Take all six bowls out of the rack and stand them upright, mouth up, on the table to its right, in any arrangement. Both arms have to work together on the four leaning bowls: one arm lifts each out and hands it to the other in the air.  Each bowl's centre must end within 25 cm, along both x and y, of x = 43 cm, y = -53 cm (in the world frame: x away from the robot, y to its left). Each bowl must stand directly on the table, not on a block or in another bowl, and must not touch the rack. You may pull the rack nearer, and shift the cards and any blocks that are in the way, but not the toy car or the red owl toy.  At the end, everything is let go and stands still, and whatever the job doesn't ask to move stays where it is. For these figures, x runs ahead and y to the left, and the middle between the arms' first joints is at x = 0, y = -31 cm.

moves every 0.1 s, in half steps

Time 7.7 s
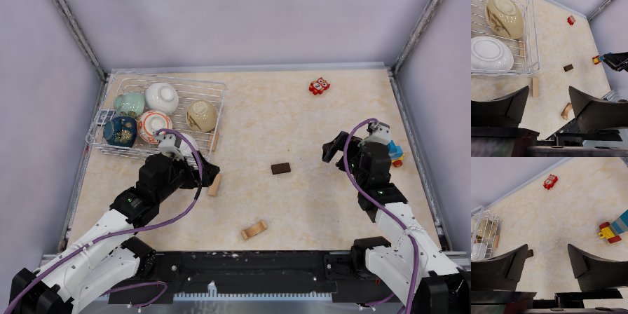C561 R570707373495541591592538488088 L472702356548542577584452475088

L496492509493500512488
L493486519486502525488
L485472535484498533491
L477464546486496539500
L462472552488490541500
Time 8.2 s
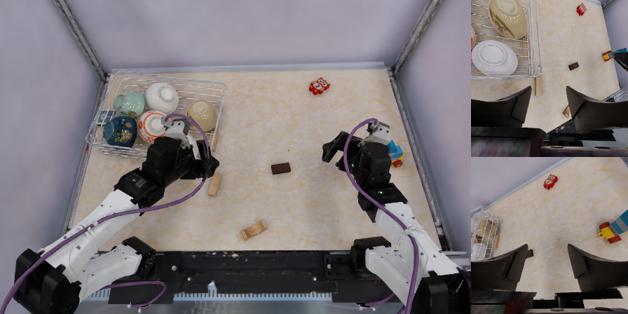C561 R570707373495541591592538488088 L472700361541556572590462479076

L452478552489484542500
L450486553485480537500
L450492553482476534500
L449496549479474529500
L449498547478472525500
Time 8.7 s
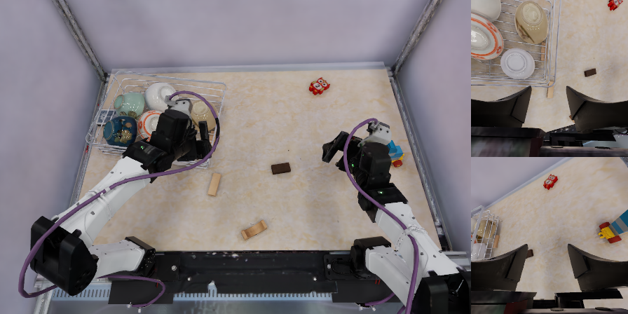C561 R570707373495541591592538488088 L466699371521571568597478493076

L449500543475472521500
L449502541474470518500
L448504539473468516500
L447508535473466516500
L445512536473466516500
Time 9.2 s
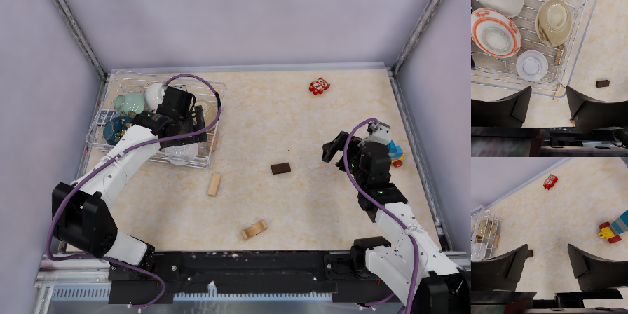C561 R570707373495541591592538488088 L459701380503583556599489512076

L445514536473466514500
L445522536476466513500
L450524530478470512500
L458522522484476511500
L467518515490482509500
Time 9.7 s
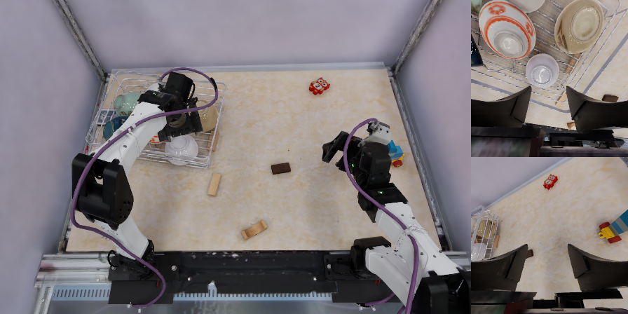C561 R570707373495541591592538488088 L452708387490590543596498528076

L474514509494486508500
L477512508497488505500
L479510508497490505500
L479510508497490505500
L482512509497490505500
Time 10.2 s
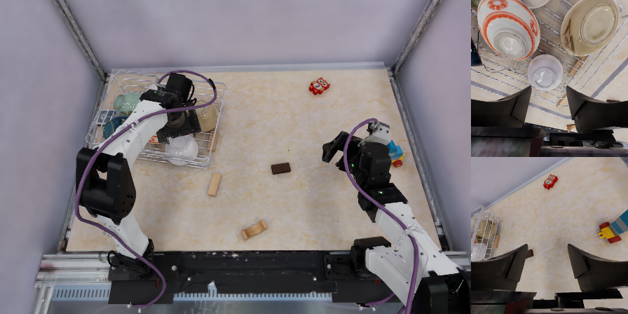C561 R570707373495541591592538488088 L450711388487591539595500531076

L482514509499490504500
L482514509500490506500
L482506509502492506500
L484504509502494506500
L485504506501494504500
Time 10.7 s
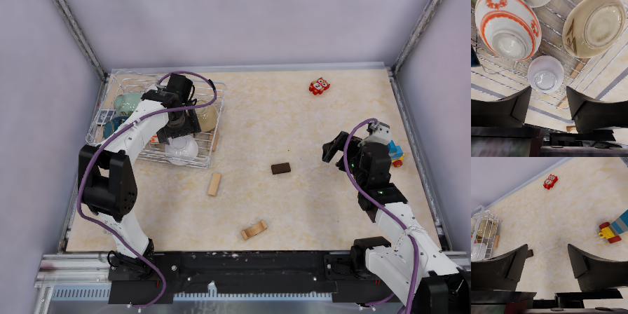C561 R570707373495541591592538488088 L449713388486591538595501533076

L485504504499494504500
L485504504499494504500
L486504504499494504500
L488500503501494504500
L492498502
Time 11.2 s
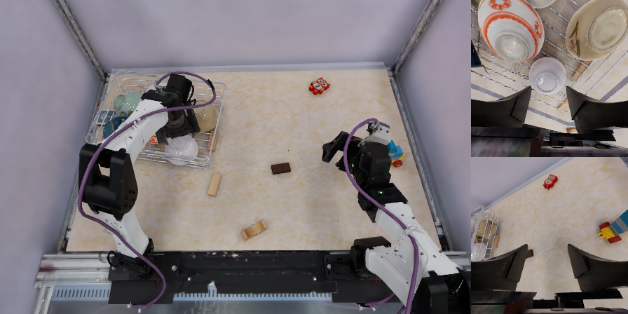C561 R570707373495541591592538488088 L448714389484591537594502535076

L496496501
L498496501
L500496500
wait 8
L496510501504502499500
L493522504505502496500
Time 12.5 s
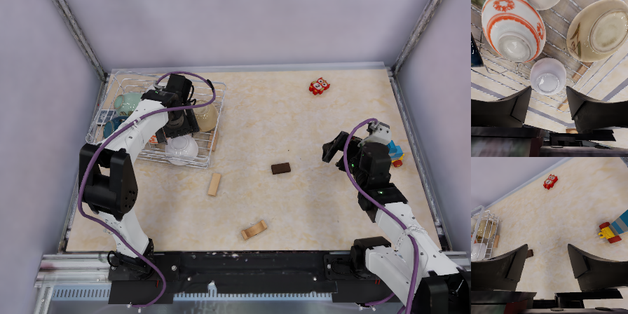C561 R570707373495541591592538488088 L447714389483591538593503536076

L492532500505502496500
L493532498
L501516502505504496500
L505502505505504496500
L504500501504504499493
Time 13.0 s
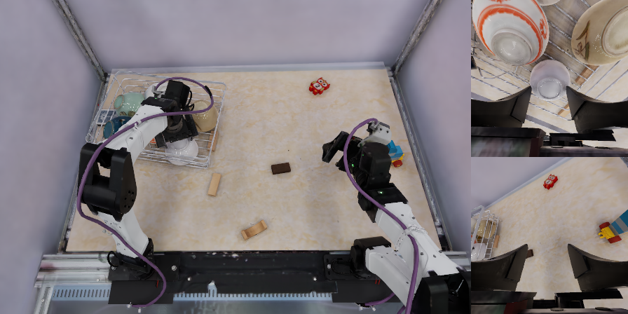C561 R570707373495541591592538488088 L446719389483591538593502537076

L504500499502506499493
L504500499502504499495
L503500495
L503500495
L503500495
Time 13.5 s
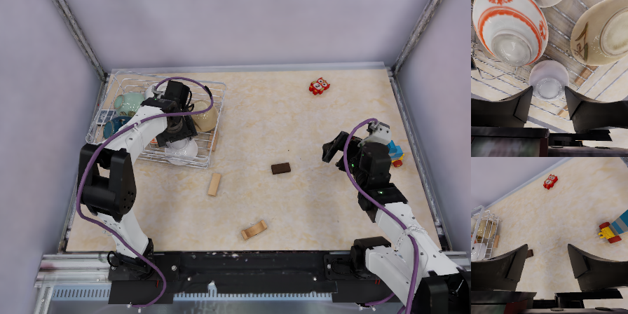C561 R570707373495541591592538488088 L446719389483590540593501537069

L503500495499504498492
L503500497498504499492
L501502498498502499494
L503506497
L503506497
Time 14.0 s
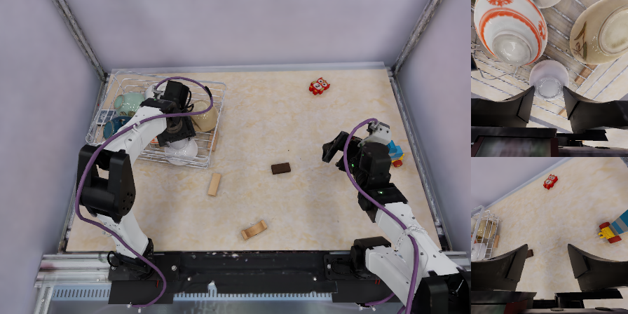C561 R570707373495541591592538488088 L446718389484590540594501535062

L501504498
L501504498498500499493
L499504498498500501493
L502504499498500501495
L500504500498500501495
L500504500498500501495
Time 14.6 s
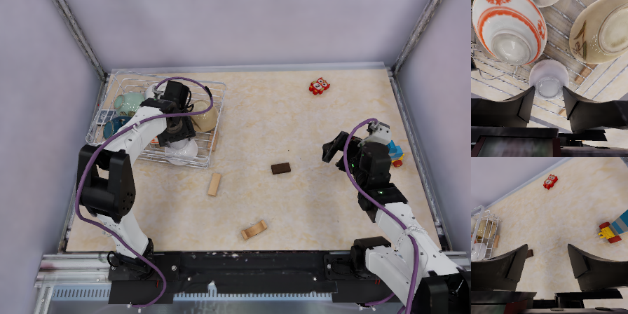C561 R570707373495541591592538488088 L446718389484590540594501535060

L500502500498500501460
L501500502
L501498502
L501496504
L502496506
L503494510
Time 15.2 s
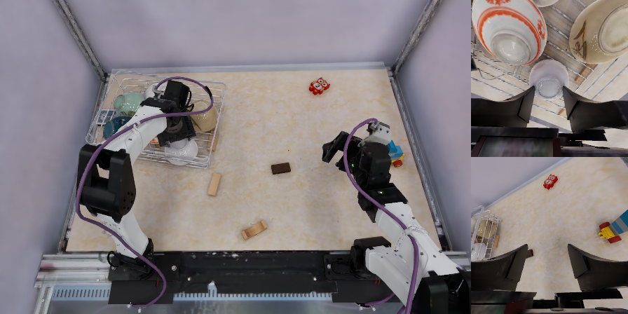C561 R570707373495541591592538488088 L446718389484590540594501535060

R487494506497494505460 L507482511
R472488510495488512460 L509470512498498501490
R457480516490482517463 L517450510496498501490
R444462523490478523489 L518430505496496501490
R438440531493476527493 L526414505
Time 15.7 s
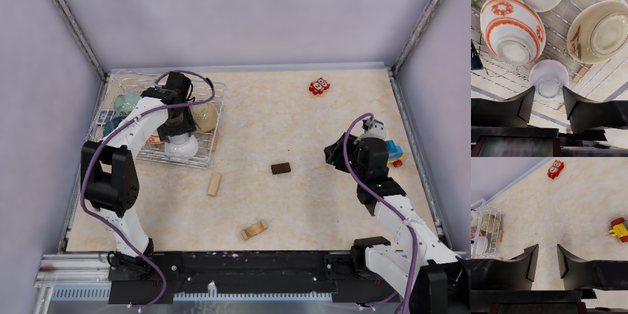C561 R566709374488547587590542490040 L447714390483592536594503535060

R435434534494474531500 L530410502
R438442529493474529500 L535410507503496497490
R438446525491476527500 L536410511509496494490
R449452518494480522500 L530426511510494491490
R453450519496482522500 L527420509517494485490
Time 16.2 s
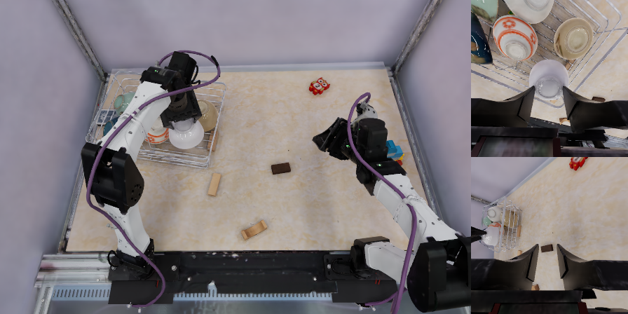C561 R555701379468549581583556499040 L454698392486591539594499535060

R455452518496482522500 L528414511521494480490
R456452520495482520500 L530406512525494477490
R452446523494482522500 L533386514535494470490
R449444524494480524500 L532372512542494466490
R456448520496482522500 L527380509541494468490
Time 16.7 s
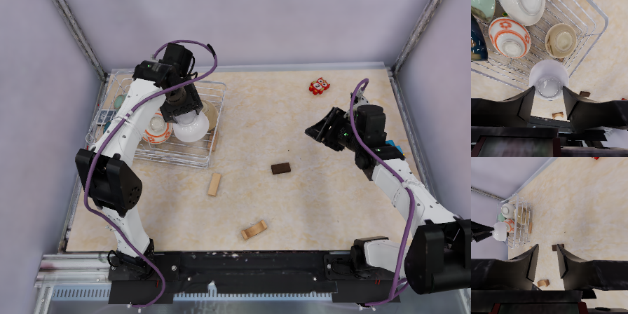C561 R549697382457549575577564502040 L457690393494590543592488537060

R451448519494480522500 L531378516546494463490
R447444519492478525500 L537386523547494458490
R442436522491476527500 L545398529545494452490
R437434521491474529500 L550406530545496451490
R436436517490474532500 L554416531544496447490
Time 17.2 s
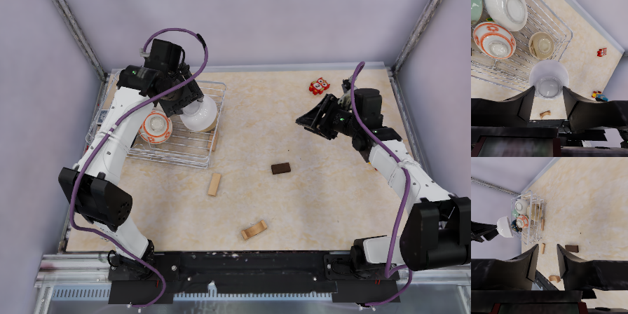C561 R540690387441547566565575505040 L463676393511580559586462535060

R436436515490472532500 L555420533545498444490
R436434515490472532500 L556426532544500442490
R435430513490472532500 L557422534546500440490
R435428513492472531500 L556422532546502440490
R437428511490472532500 L553424529544502440490
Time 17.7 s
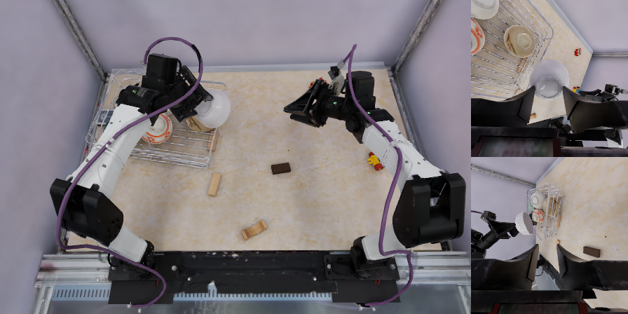C561 R530682391426540554551586506040 L471677394530568567572438531060

R437428513490472532500 L551422526544504440490
R439426512491472534500 L548420522544504440490
R442426514491472534500 L545416519544504440490
R444422513492470533500 L542410516544504440490
R446420515494470533500 L539406512544504440490
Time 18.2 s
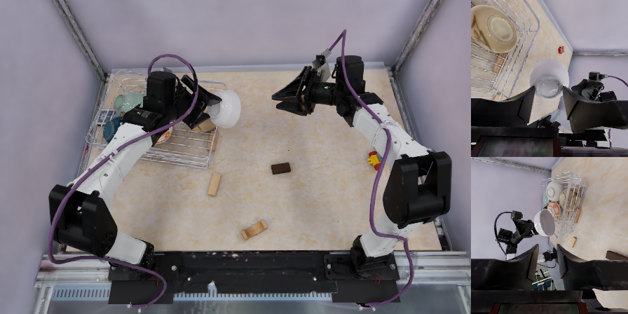C561 R520674395413530540534594503040 L478680394546553571553419526060

R445418513496470532500 L534402509544504440490
R449422510496470530500 L529402507541504443490
R453428509497470528500 L524402504539504446490
R466440505499476521500 L518402504538504457490
R472446503501478518500 L512406499535504460490
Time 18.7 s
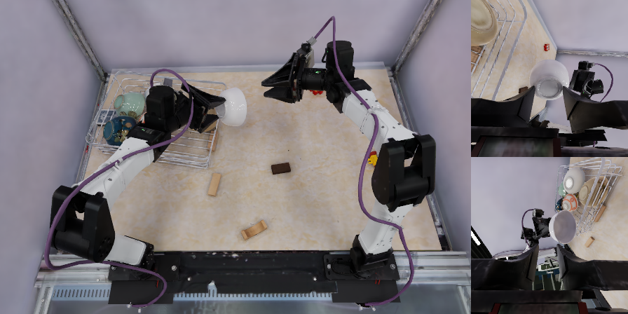C561 R513666399405519526519598500040 L482681393556537574533408521060

R475452501500480516500 L508408498534504464490
R474452503502482514500 L507414496532504464490
R478460502503484512500 L505418496531502471490
R480462501503486512500 L505420495529502471490
R482462501503486512500 L503422495530502473490
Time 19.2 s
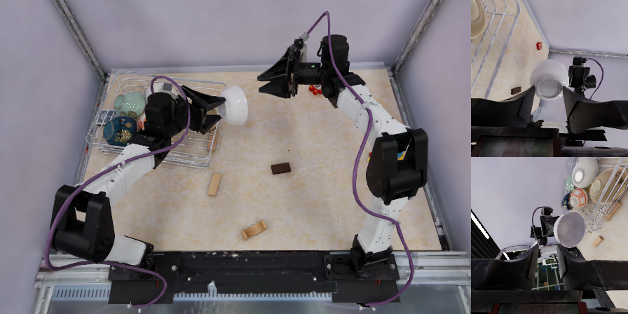C561 R509663400403513519513599498040 L483680393560529575522404519060

R480464503503484512500 L504422491528502472490
R478464504505484511500 L502424491528504472490
R482466501505486509500 L502422493528502474490
R489472497506490507500 L500420494530502479490
R493472496507492504500 L499420496528502482490
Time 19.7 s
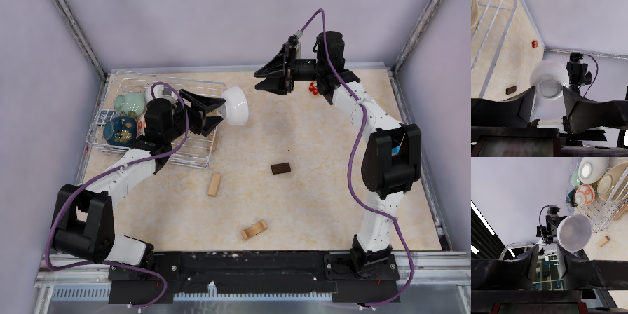C561 R507661401401510514509599497040 L484680392562523575515403518060

R495474497507494504500 L499422496527502486490
R495476497507494504500 L499426496525502487490
R495478497507494502500 L499428496524502489490
R496482499507496502500 L497434497524502489490
R498488499 L498446499521500492490
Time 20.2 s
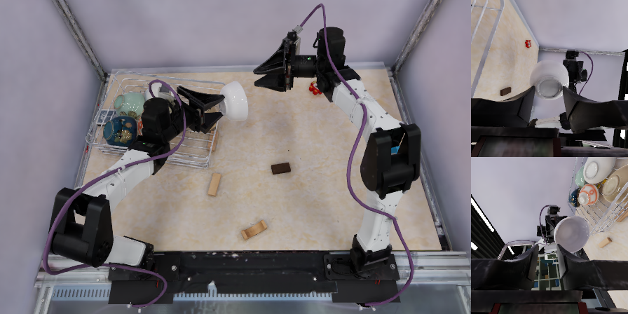C561 R507658401401508512508600500040 L484675391563517576512401513060

L501464502515500494490
R500504500 L501484504508500498490
L501496504
R501504502 L501504502
R501504502 L501506502
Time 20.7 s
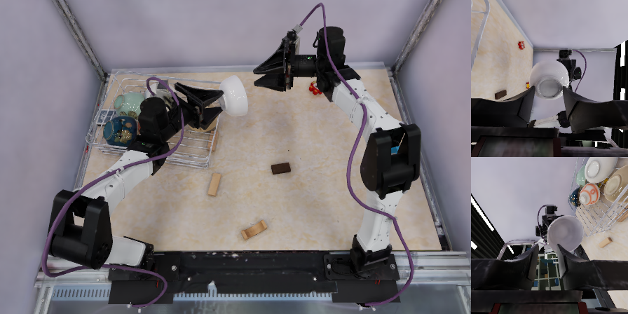C561 R506658400401508511508600500040 L483670391563510577509401506060

R501504502 L501506502
R501504502 L501506502
L501506502
L501506502
L501504502
L501506502
L501504502
R479502499 L501504502
R458504499500504500500 L501504502
R438504494 L501504502
R425502491 L501504502
R434500493498504501500 L501504502
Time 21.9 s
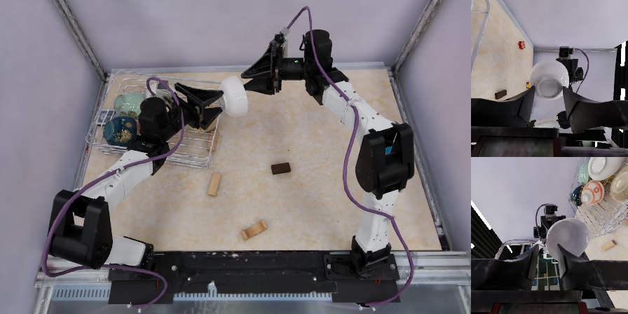C561 R499659398401508509508600502040 L483670391563510577509401506060

R444500499
R469498506498506501460
R487492512500508500460
R497484513502508501475
R501488510501508502495 L501488502504500499460
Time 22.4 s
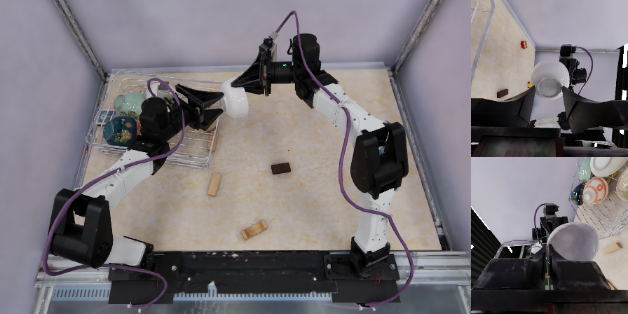C561 R492660396401509508509600501005 L483672391563513576510401508058

R501488510501506502495 L499488502503500497460
R501486510501506502495 L499488502503500497460
R501488510501506502495 L500490500504500499518
R501488510501506502495 L500490500504500499518
R500488508 L500490500503500497518
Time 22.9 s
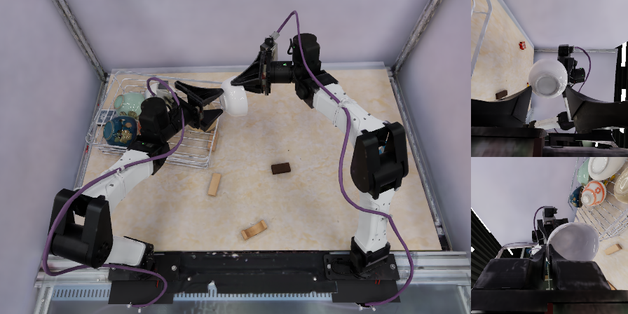C561 R491661398401509512509600499005 L483670392563510577509401506074

R501488502
R501488496 L499506498
R502488493 L499510498
R502490493 L499510498
R517512502508502492495 L486520502494500508500
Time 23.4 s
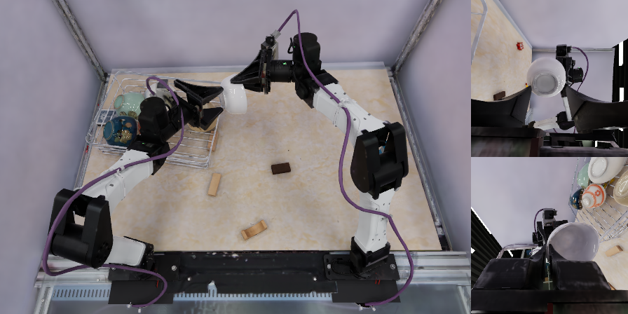C561 R491660399401509513509600500005 L483669392563509577508400505076

R532532510510508483495 L470528504492498517500
R549556514513514472495 L461538517488496526500
R565570520515520463495 L461544525489496534500
R565562518513518465495 L475540521491498534500
R572560507515516463495 L480554524489500536500
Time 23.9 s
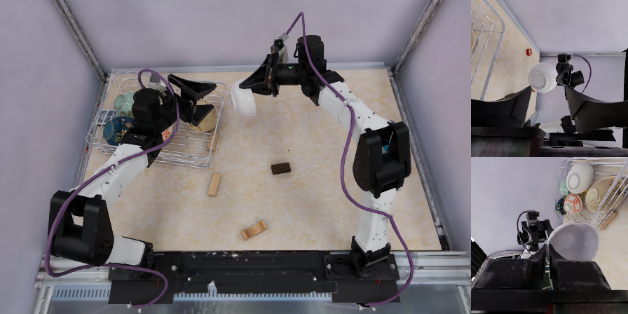C561 R498670403405522521523597504005 L478671396559518579519402508076

R576556496515514463495 L479572531484498540500
R572546489515510465495 L475572532483498538500
R579548487515510463495 L472570535483496538500
R585558485512510459495 L472566533484496540500
R578560483507508463495 L473560530487498537500
